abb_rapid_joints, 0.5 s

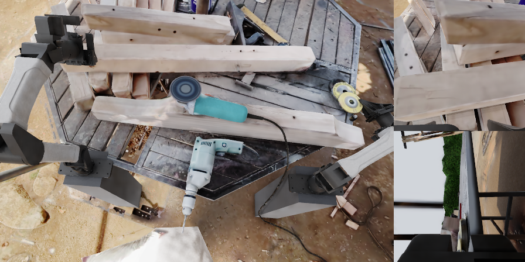R joints -55 146 67 73 -78 83, 377 -678 11, 92 38 -2, -1 -4 -100, 1. L joints 0 73 71 -41 -1 0, 339 442 214, 74 2 -67, 1 -100 -1, 74. Camera -214 6 901, 41 2 -91, 7 -100 1
T_ROB_R: MoveAbsJ [-55.3,145.8,66.7,72.9,-77.9,82.5], vmax, fine, tool0;
T_ROB_R: g_MoveTo 1.1;
T_ROB_L: MoveAbsJ [-0.4,72.6,71.4,-40.7,-1.1,-0.1], vmax, fine, tool0;
T_ROB_L: g_MoveTo 74.0;

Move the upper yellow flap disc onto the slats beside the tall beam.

T_ROB_R: MoveAbsJ [-54.4,144.0,67.5,74.9,-76.5,84.5], vmax, fine, tool0;
T_ROB_R: g_MoveTo 0.0;
